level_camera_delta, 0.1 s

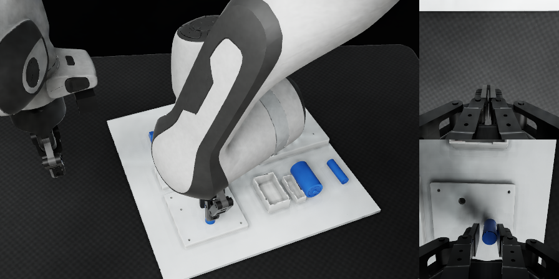R 2 646 482, 1 100 -1, 37 -2 -93, 21. L -237 590 516, 0 100 0, 36 0 -93, 1. Camera 700, 0 72 70, 100 0 0

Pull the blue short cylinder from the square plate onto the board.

R502501497501500501508 L500500500500500500499
